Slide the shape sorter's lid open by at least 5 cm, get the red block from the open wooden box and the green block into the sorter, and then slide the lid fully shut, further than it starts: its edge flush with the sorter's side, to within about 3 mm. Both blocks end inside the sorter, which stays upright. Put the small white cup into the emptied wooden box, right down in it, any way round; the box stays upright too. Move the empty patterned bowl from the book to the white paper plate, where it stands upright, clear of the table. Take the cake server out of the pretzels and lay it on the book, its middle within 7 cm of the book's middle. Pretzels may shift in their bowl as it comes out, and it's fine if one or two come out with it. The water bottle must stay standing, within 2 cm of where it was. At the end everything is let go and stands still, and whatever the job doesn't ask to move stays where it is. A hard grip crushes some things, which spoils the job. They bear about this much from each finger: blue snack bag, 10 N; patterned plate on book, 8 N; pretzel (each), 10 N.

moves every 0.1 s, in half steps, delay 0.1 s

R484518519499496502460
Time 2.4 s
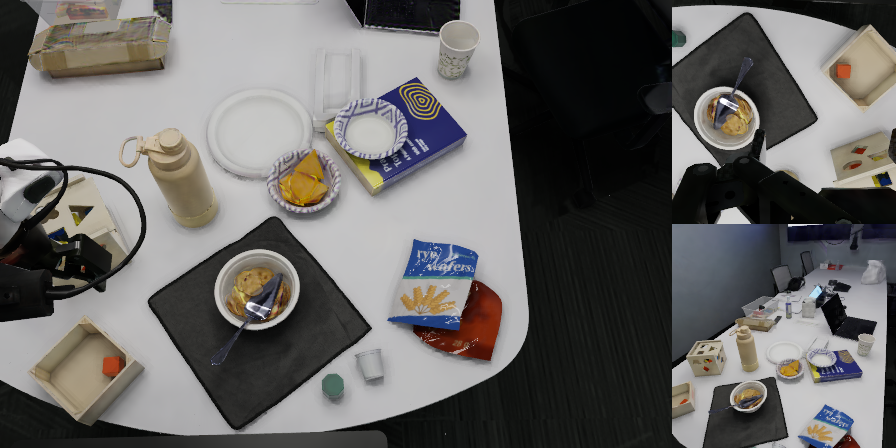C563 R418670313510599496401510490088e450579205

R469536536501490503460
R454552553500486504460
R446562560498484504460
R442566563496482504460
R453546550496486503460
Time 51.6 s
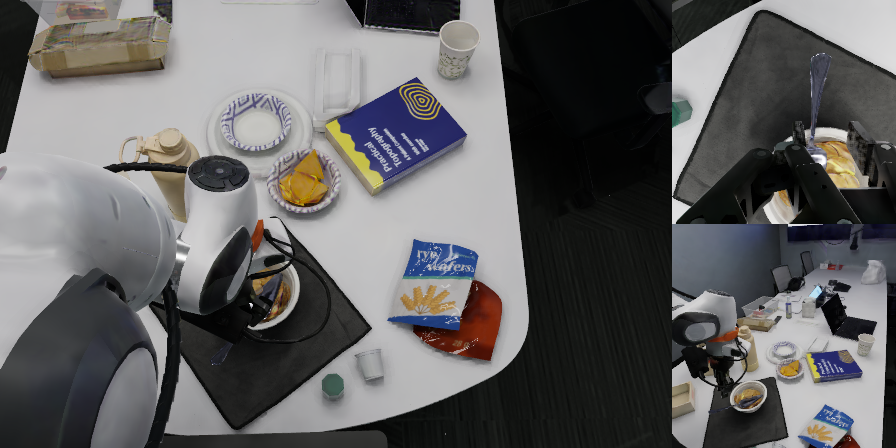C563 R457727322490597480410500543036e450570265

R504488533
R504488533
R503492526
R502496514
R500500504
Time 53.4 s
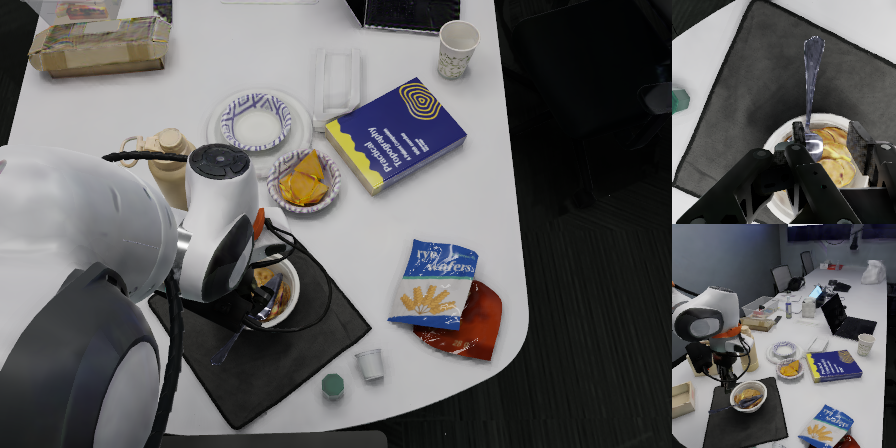C563 R457726325490598481410500544036e451570268

R489590486
R487588487
R487562491
R489550495
R491540500
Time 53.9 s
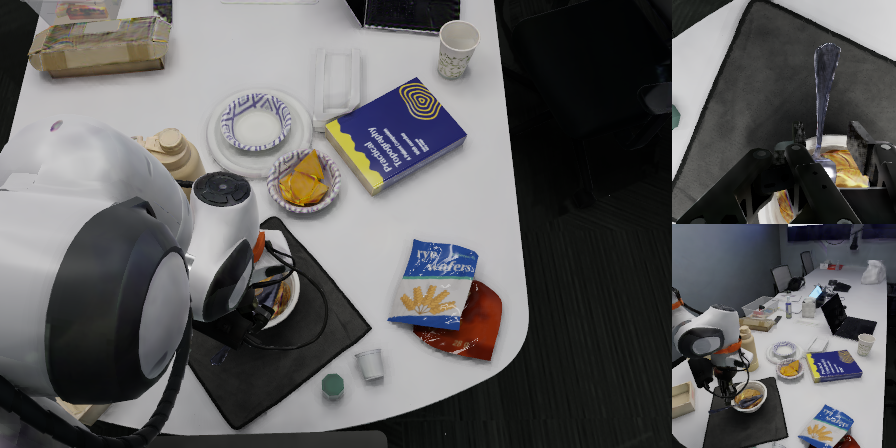C563 R456739322491597479410501544036e452575280

R492536503506498501500
R494532504506498501500
R494530504
R496528504
R496526503506498501500
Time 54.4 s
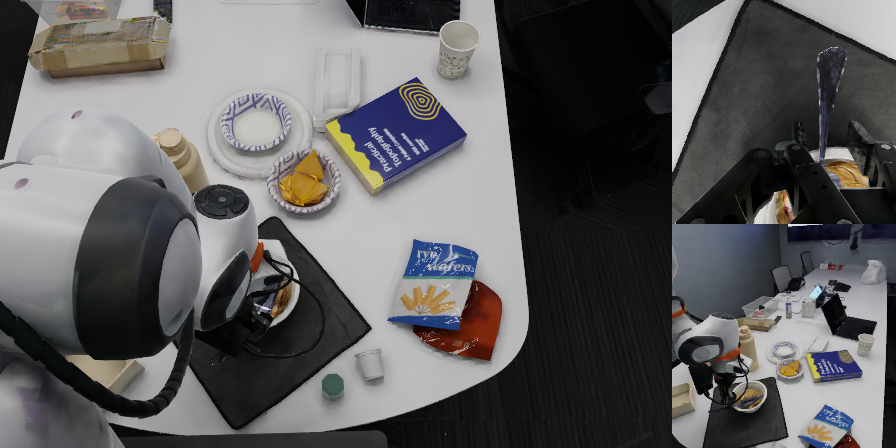C563 R456745321491597479411502545036e452578286

R496524503
R496524503
R498518504
R500512504
R500506504
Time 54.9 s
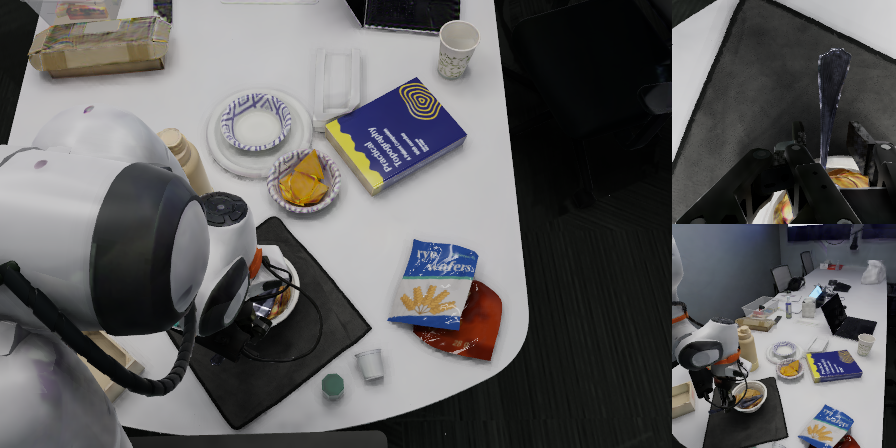C563 R455748320492597479410502545036e452580290

R501502507505498503500
R501502507505498503464
R501502503504498502464
R502502501502498501467
R501502498502498501476
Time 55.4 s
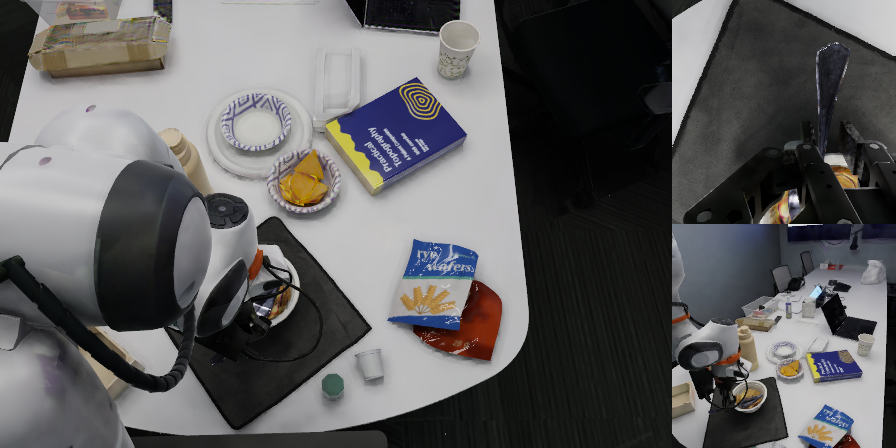C563 R455749321491598481410500544020e452580291

R501500498500500500485
R501500498500500500491
R501500498500500500491
R501500498500500500491
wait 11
R495480488
R490462479
R491426482
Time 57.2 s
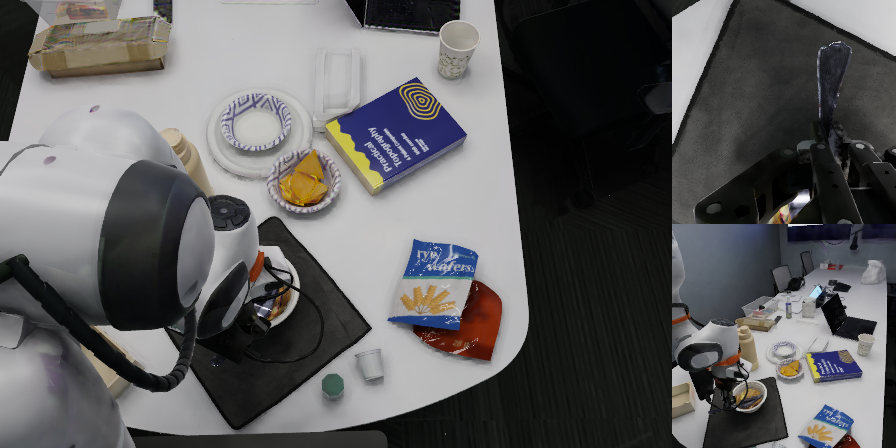C563 R455749321491598481410500543009e453580290

R495394488
R511402519504500497491
R528422547506502496491
R539450564505504494491
R530474551
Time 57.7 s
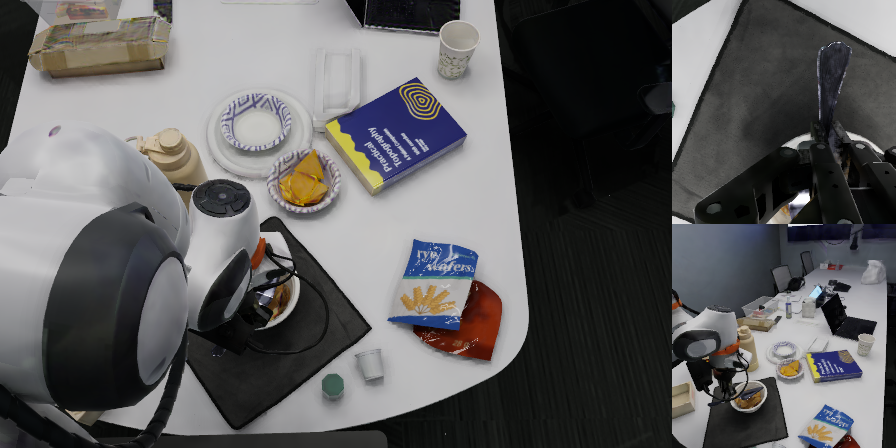C563 R457738324491598485409498542009e452574279

R536490558500502496491
R542498568500502496491
R549502580500502496491
R544504569
R547506571497502496491
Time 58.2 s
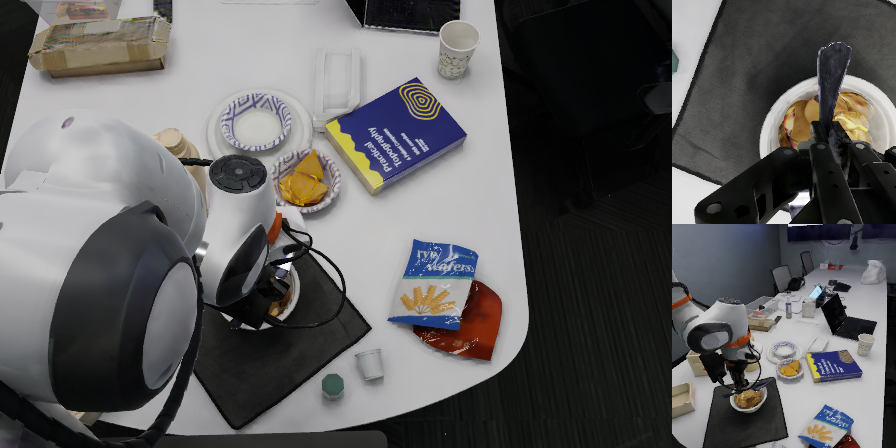C563 R464735335493599489410498544009e453575280

R550508574500500496491
R555508583
R547506571
R549506571499496497491
R552506575500496496491
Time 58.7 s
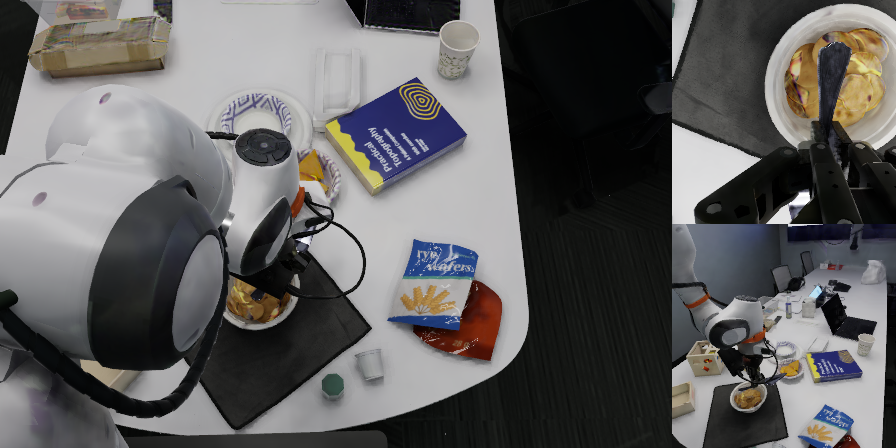C563 R472736348495600493411499545009e456578287

R556506584500496496491
R547504571
R548506573500496496491
R549506576500498496491
R555506583500498496491
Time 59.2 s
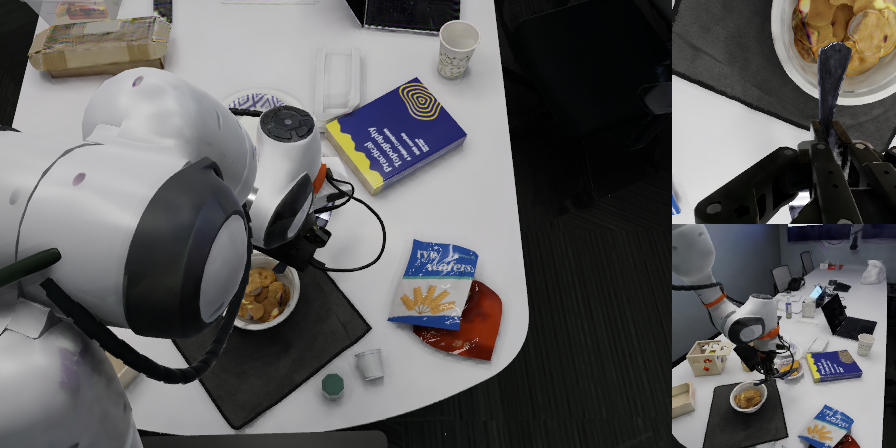C563 R481737360497600497411499545009e458583293

R546504570
R548506573500496496491
R551506577500496496491
R556506586501496494491
R547504572
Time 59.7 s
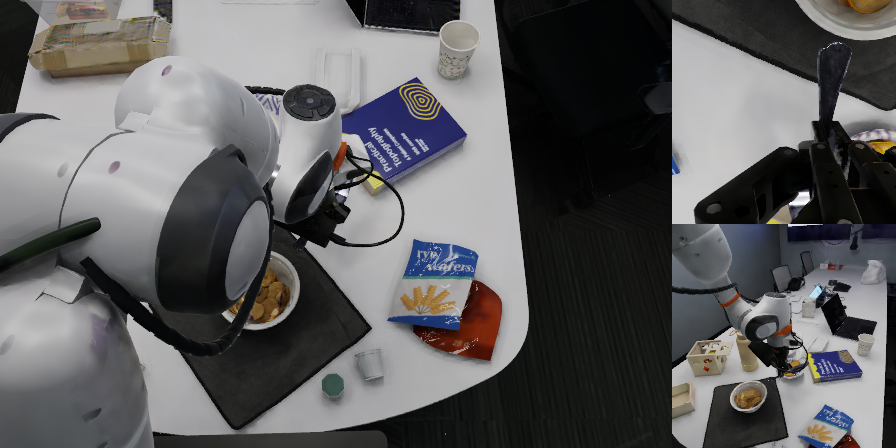C563 R489738373499600501411498546009e461588299

R547506575500496496491
R548506578
R554504585500496496491
R546504574
R547504577500496496491
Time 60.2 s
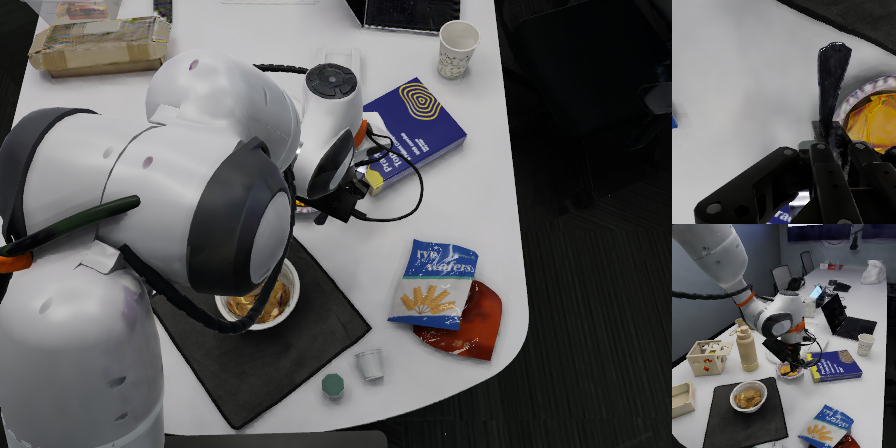C563 R498739386501600504411499546009e464594305

R547506581500496496491
R552506588501496494491
R543504575
R544506578500496496491
R547506581500496496491
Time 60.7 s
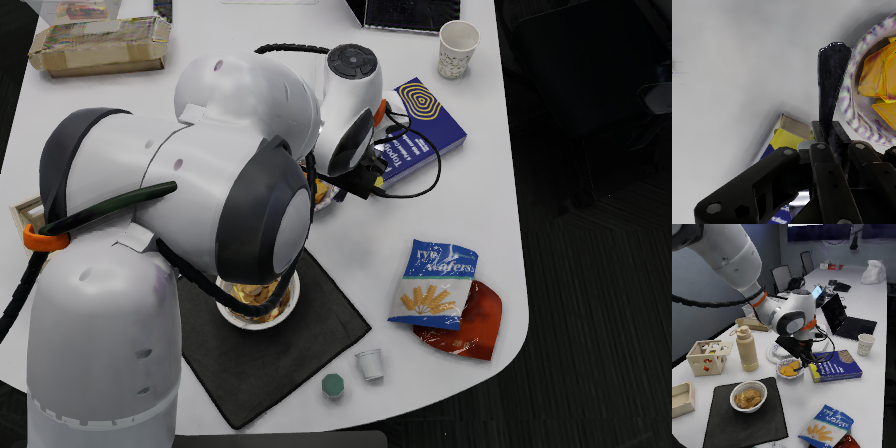C563 R506740398502600508411499546009e468602310

R551504590501496494491
R542504577
R543506580500496496491
R546506583500496496491
R550506592503496495491
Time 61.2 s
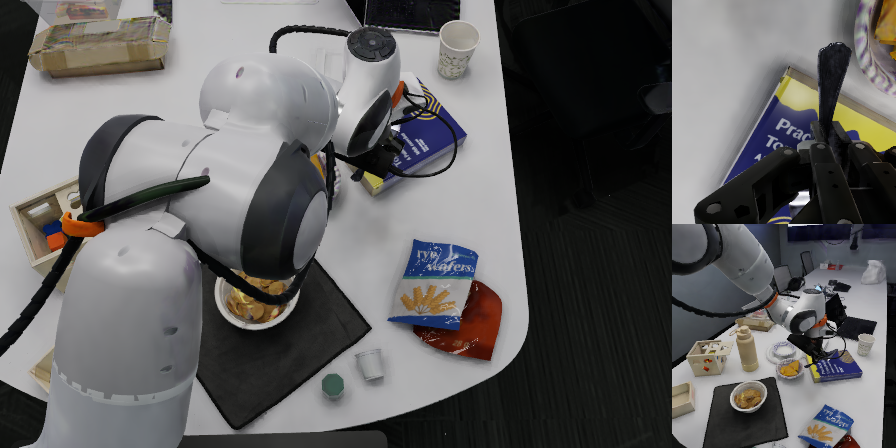C563 R514741409504599511411498546009e470609314

R541504579500496496491
R537520574500496496491
R529530568500496496491
R526536564500496496491
R517530551497496496491
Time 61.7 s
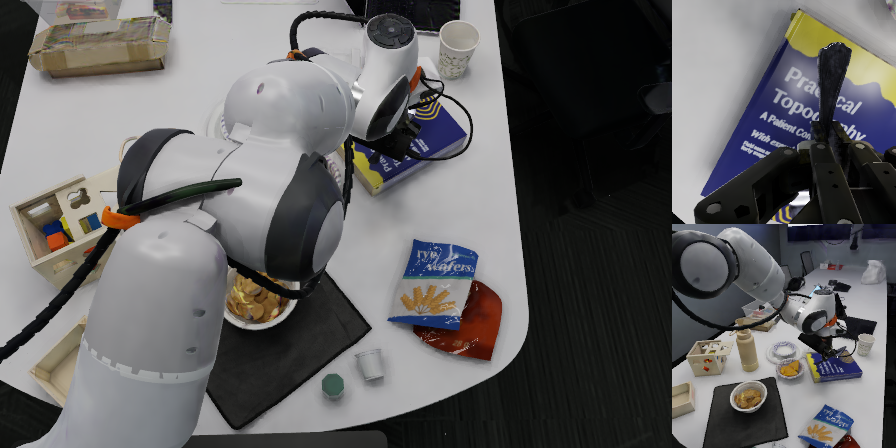C563 R523744421506599515411498546009e474622319

R508530538497496496491
R500526527497496496491
R494524521496496498491
R493520519496496498491
R492516516496496498491
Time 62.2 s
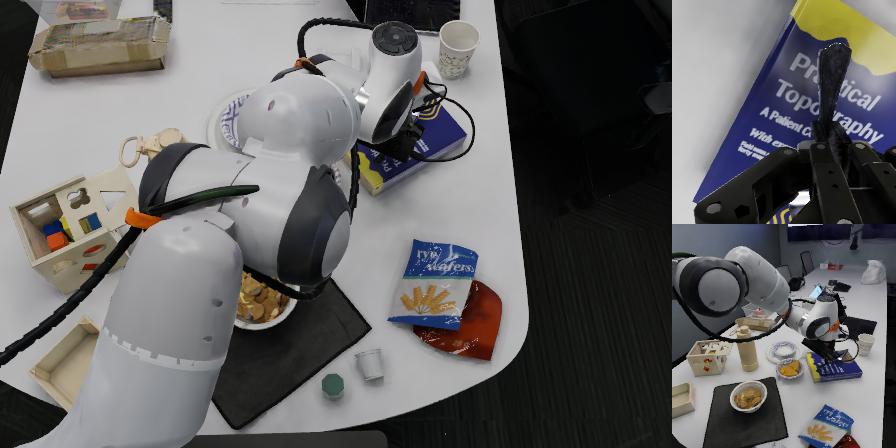C563 R525750425506599515411499546009e476630321

R492514516
R492512516
R492512516
R490508515
R490504515
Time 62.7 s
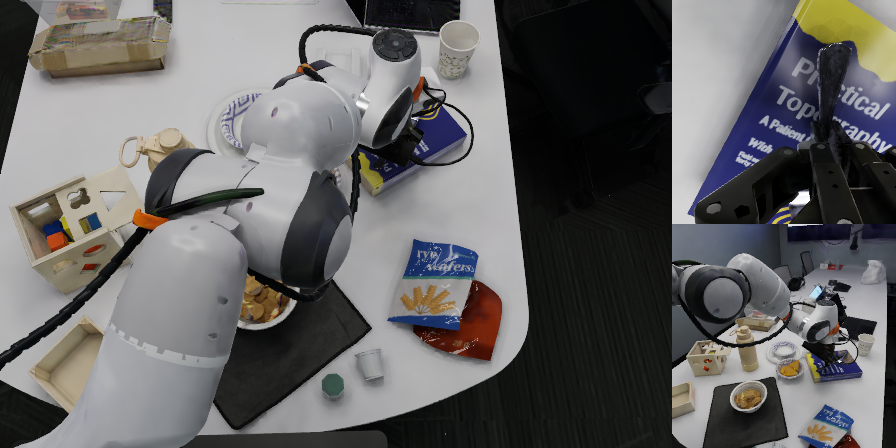C563 R525754425506599515411499546009e476634321

R490498515
R490494515499496497519
R490494515499496497519
R490494515497496496519
R492496512497496496510
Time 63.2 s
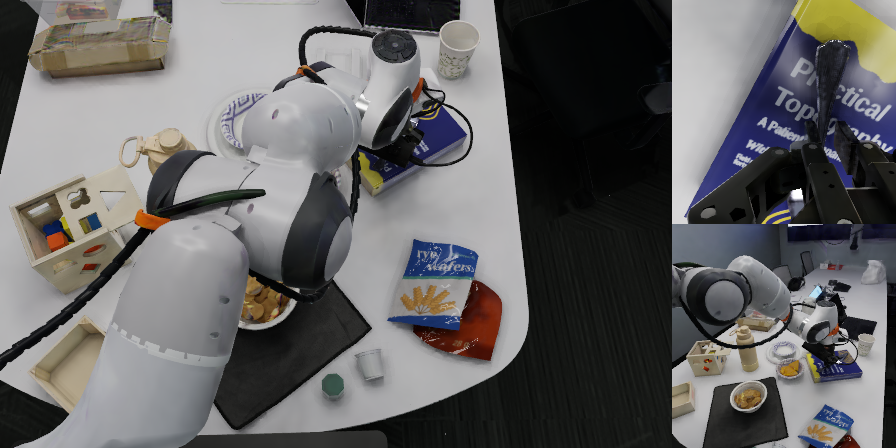C563 R525755426506599515411499546022e476635322

R493500505
R495502502
R496502500
hold
hold
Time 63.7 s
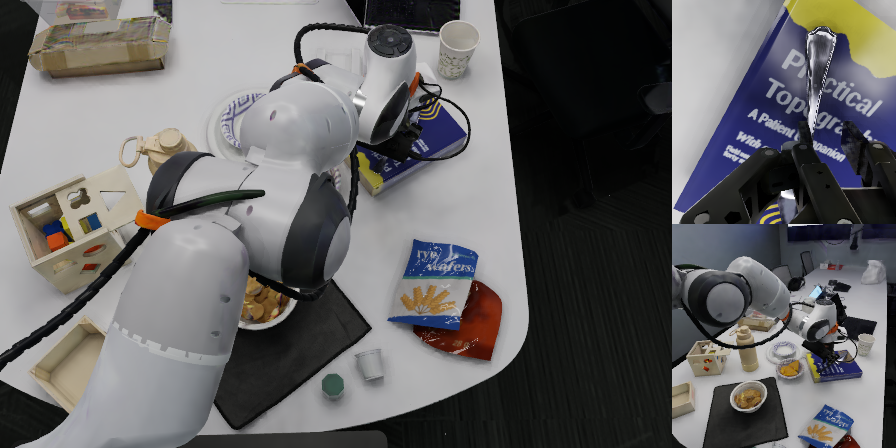C563 R524755427507599514410500543028e476636322

R504498497
R504498497
R504498497
hold
hold
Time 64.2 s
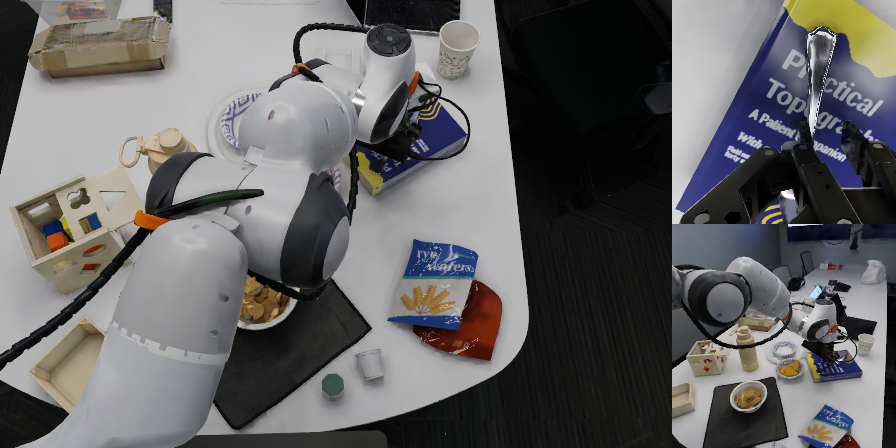C563 R524755427507599514410501544028e476636322

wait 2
R496470494
R495440488
R489432459498502504529
R481434426495504506529
R476444401492504507526
R470460385491506509517
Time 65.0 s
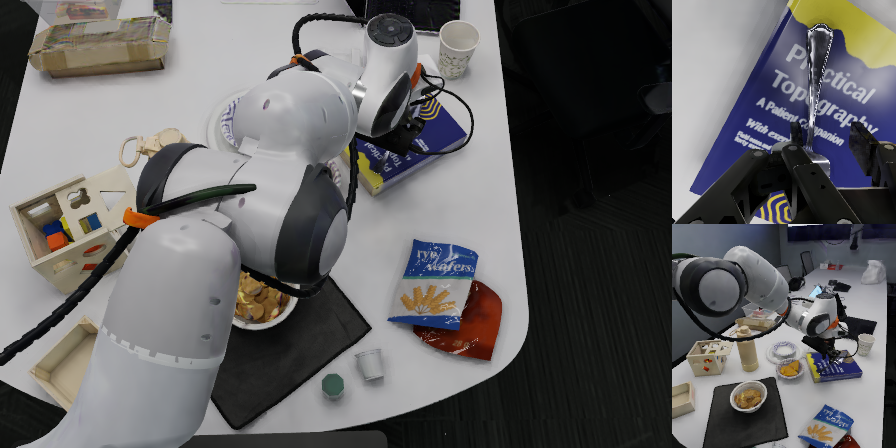C563 R525748425508599513411501545044e475629321

R467470378491506509509
R466478376493506510500
R470482403498506508500
R469482404500506509500
R469482402500506509500
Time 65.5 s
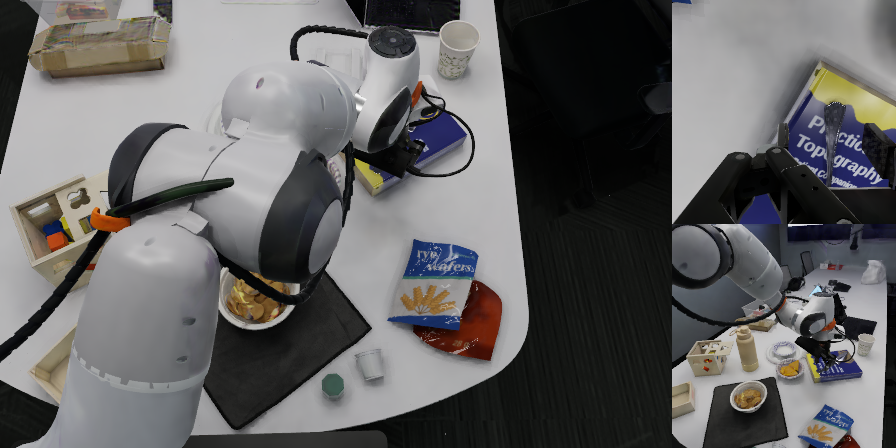C563 R522745407505600505412502548057e474615316

R468482394499506511500
R470482416500504509500
R471480414501504507500
R469478411501504507500
R468480399500506509500
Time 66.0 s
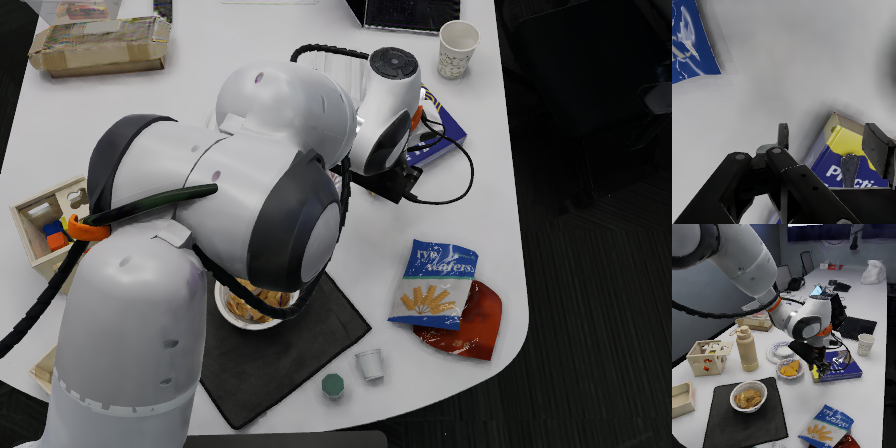C563 R520744394502600501414501551057e473607312

R471480419503504508500
R473480415503504508500
R473478411501504507500
R469480400501504507500
R474480422504502506500
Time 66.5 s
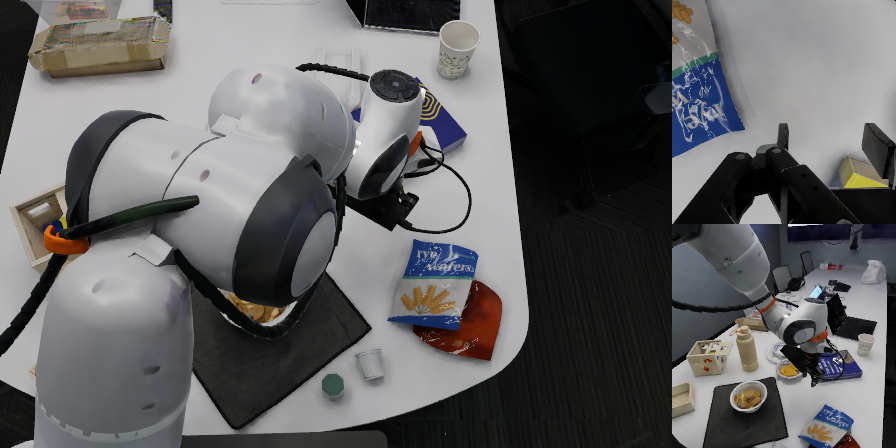C563 R516743378498600496416501555057e473599306

R471480419504502506500
R472480412501502507500
R471480401501502507500
R477482421504500506500
R476480419504500506500
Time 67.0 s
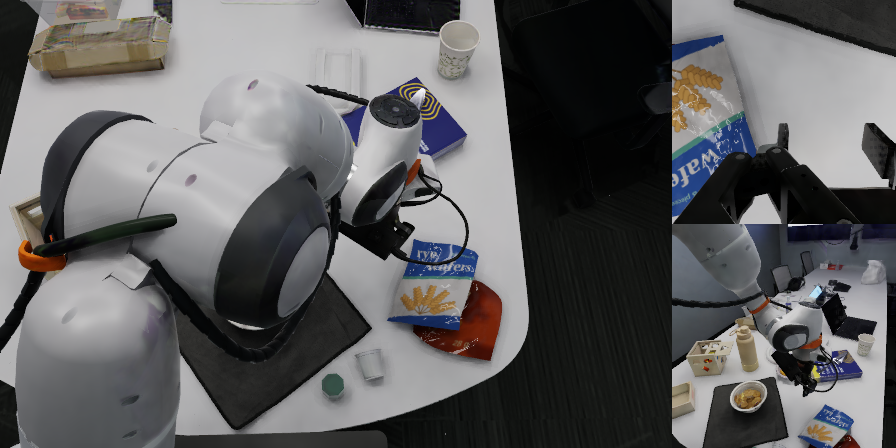C563 R513742363495600491419501558057e472593301

R474480413503500508500
R472480403501502507500
R476480423504500506500
R477480421504500506500
R475480416504500506500
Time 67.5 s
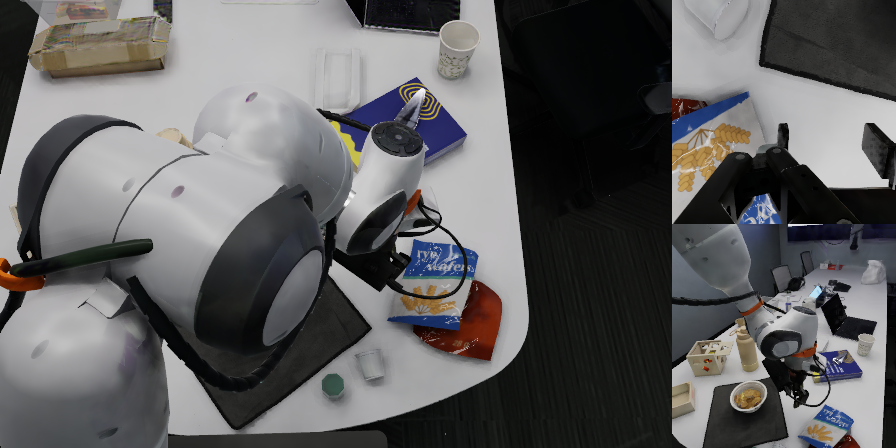C563 R511741349492599487421501561057e471588295

R474480404501502507500
R478482424504500506500
R477480421504500506500
R474480418502500505500
R471482405502502505500
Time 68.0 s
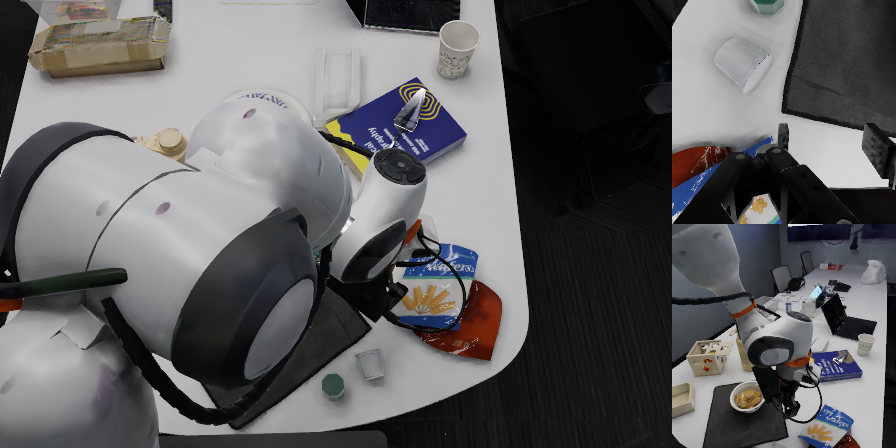C563 R508740335488598484423501563057e470583290

R478482424
R479482425503498504500
R481482430503498504500
R482484433
R484484438503496504500
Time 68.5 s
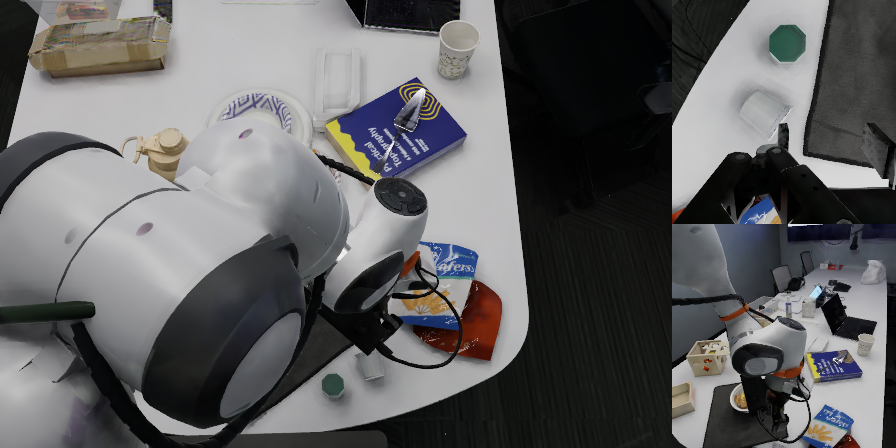C563 R505739322485597481425502566057e469580285

R487484446
R490486462506496501500
R490486466506496501500
R491486469506496501500
R493488470504494500500
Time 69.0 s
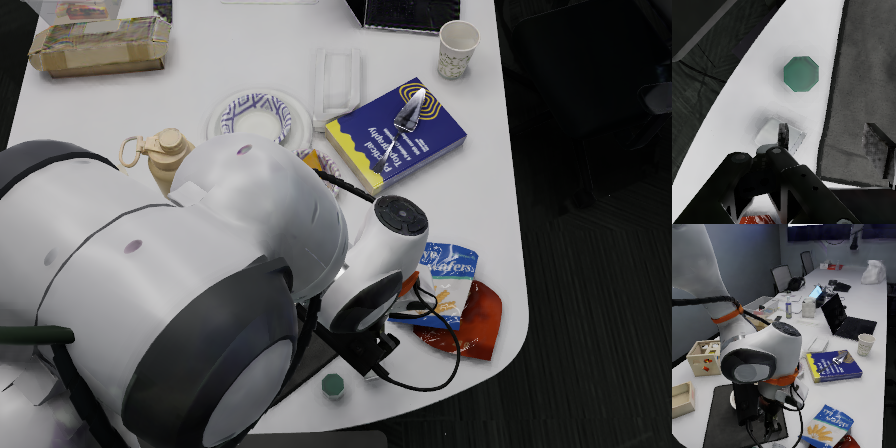C563 R503739314483596479426502567057e469578281

R495488470504494500500
R494488472504494500500
R492488471506496501500
R492488476506496501500
R494490481506496501500
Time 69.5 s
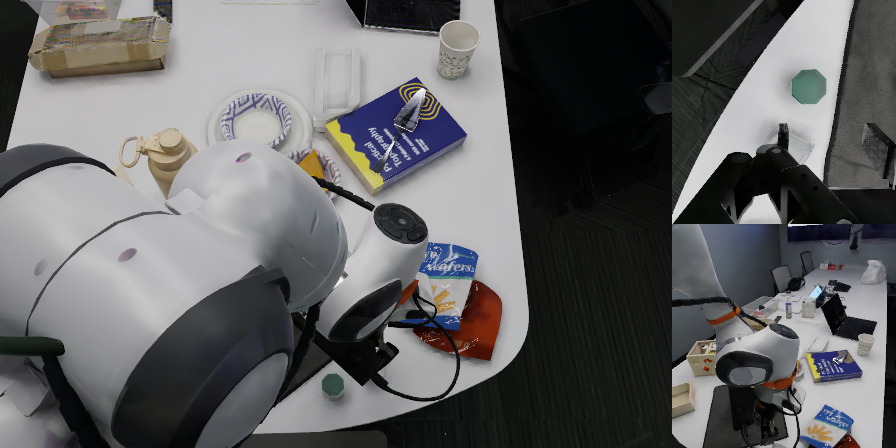C563 R503738311483596478426502568057e468577280

R496490487506494501500
R496490489506494501500
R496490489506494501500
R496490489506494501500
R497492492507496499500
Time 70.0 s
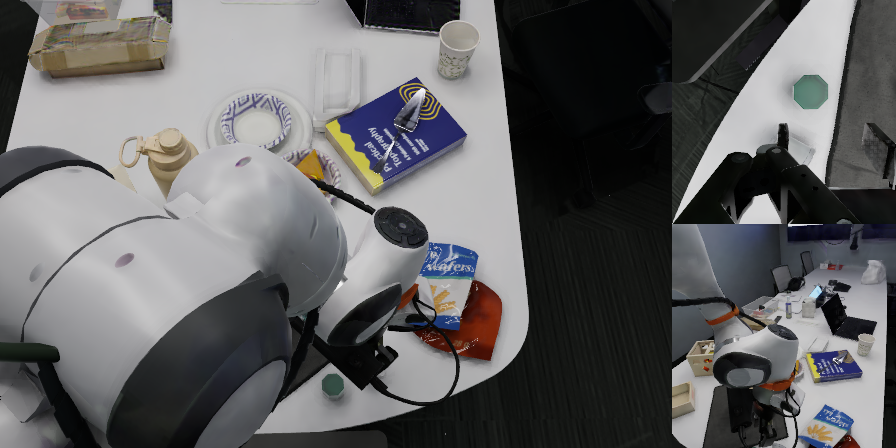C563 R503738309482596478426502567057e468577279

R497494496505496498500
R497496501
R496500503
R498502504
R501504503
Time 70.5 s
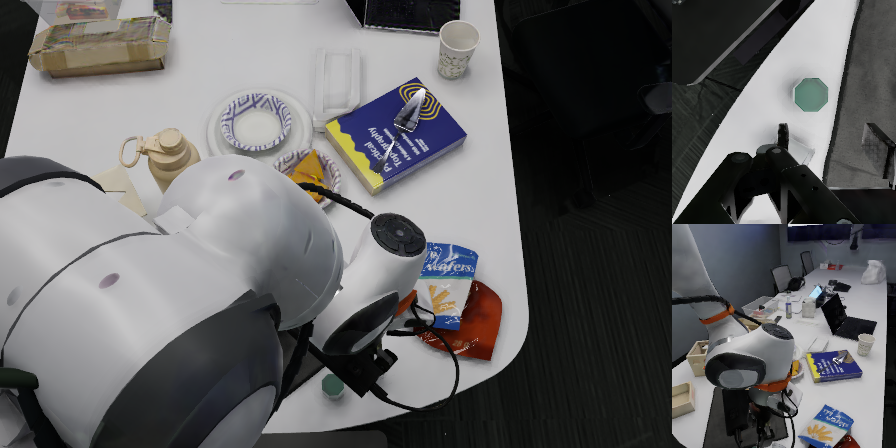C563 R502737308483597480425500566057e467575276

R502504501
R504504500
R503504499
R502504501
R502504501
R502504501
R502504501
R502504501
R502502501
hold
R503500504
R503500504
hold
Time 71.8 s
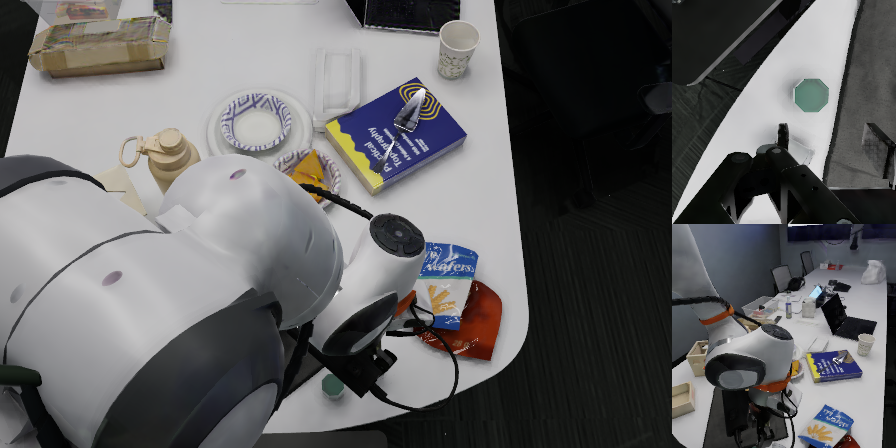C563 R502737308483597480425500566057e468576276

hold
hold
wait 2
R494528495
R487556489
R483582485
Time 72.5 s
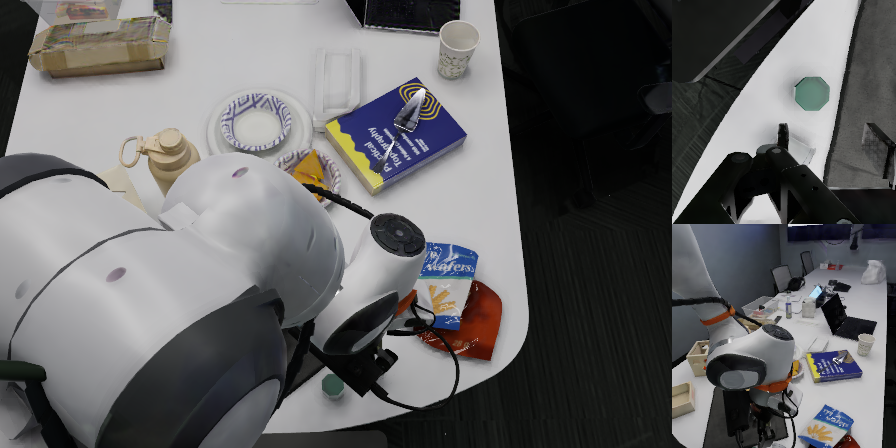C563 R502738308484597480424501566057e468577278

R479594480
R481590479
R485576481
R491562487
R496548494
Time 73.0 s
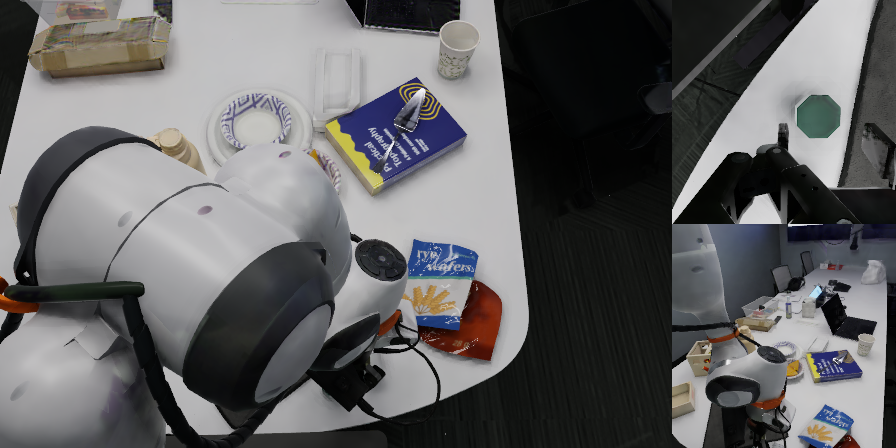C563 R499753305484596479425502566057e474584289

R499536497
R501524498
R501518498
R501518498
R499518497
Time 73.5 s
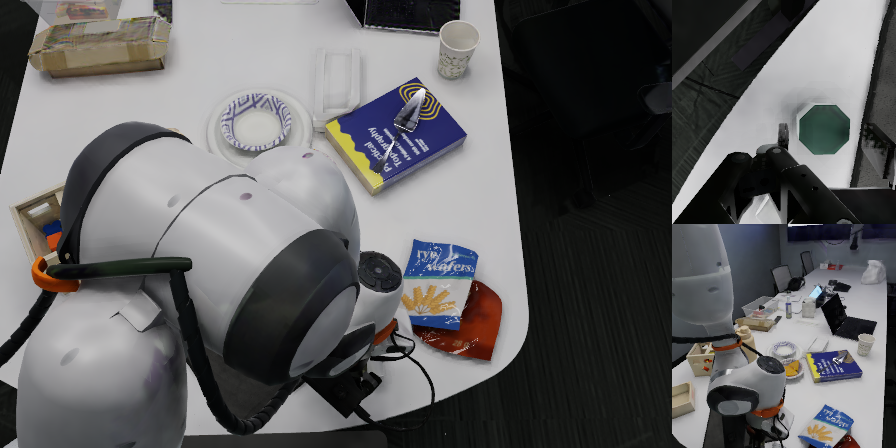C563 R498759304484596479425502566057e478589293

R499520497
R500520496
R500516496
R501510498
R503506499
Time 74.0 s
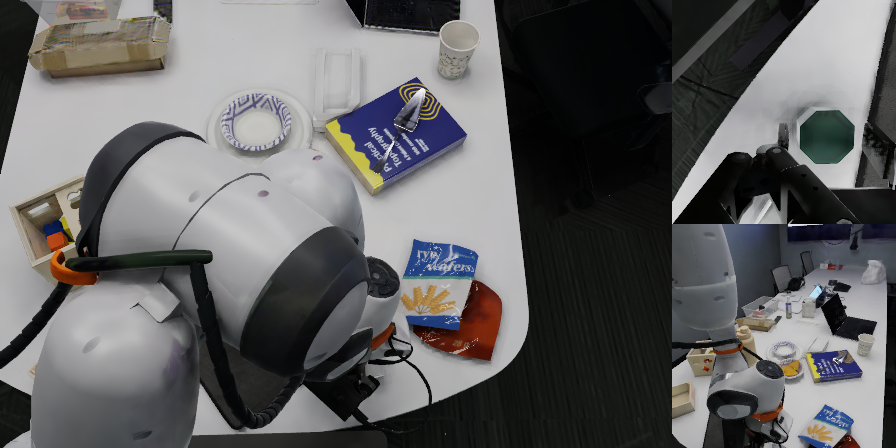C563 R497762304484596479425502566057e480592295

hold
hold
R503500499504500502460
R503500499504500502460
R501500498502500501460
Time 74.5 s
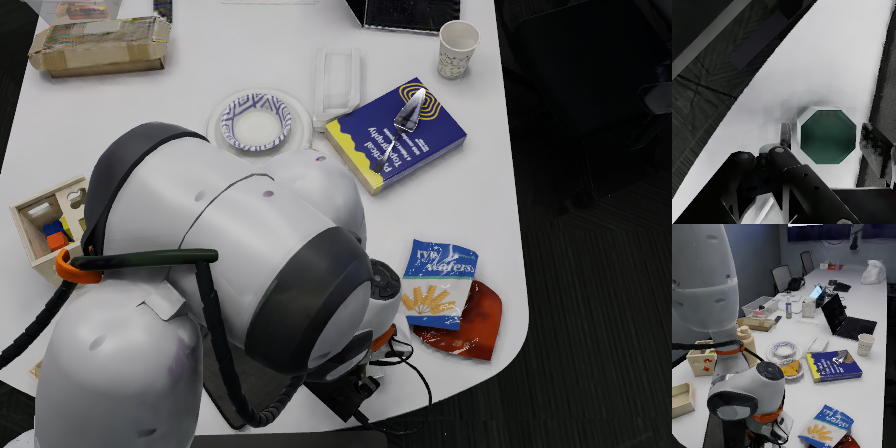C563 R497762304483596480425501566049e480592295

R501500498500500500460
R498500499500500500462
R498500499500500500462
R498500499500500500462
hold
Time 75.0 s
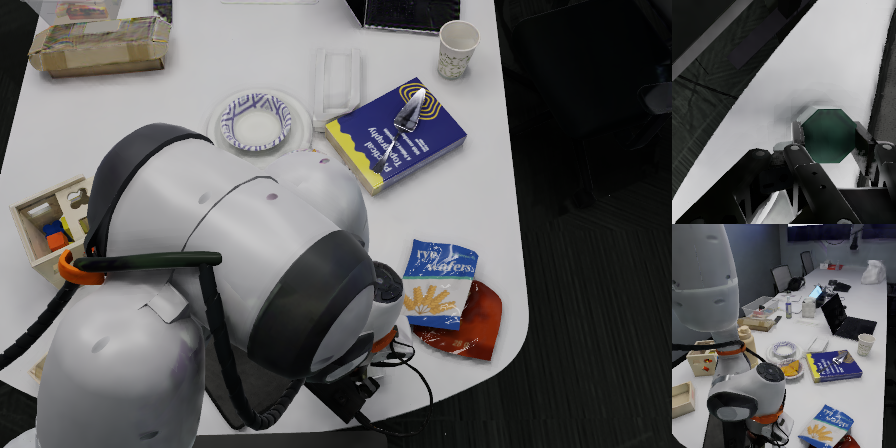C563 R498762304483597480425500566038e480591294

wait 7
R503470504
R507440508
R494400517
R475366519
R443374525498502499490
R413396526498506499490
R396422524496508498490
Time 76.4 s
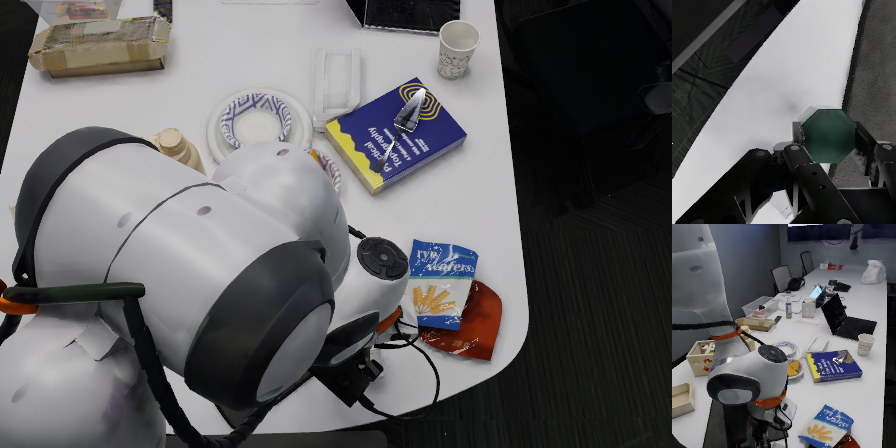C563 R497750309483597482425499566038e473583288

R414450511496508500490
R416460512496508500490
R417462514496510500490
R409458522496512500490
R421462519496510500490
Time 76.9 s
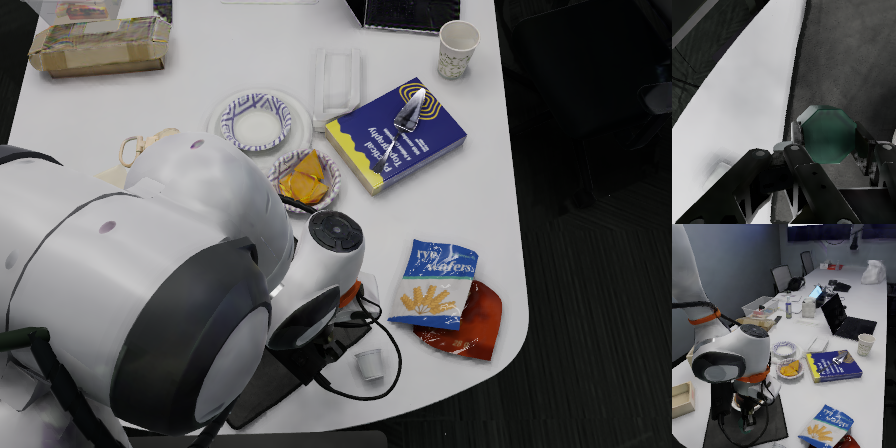C563 R483743315484597483426499567038e463577282

R416460521497510501490
R413458522497512501490
R405456524497512501490
R420462516496510500490
R418460517496510498490
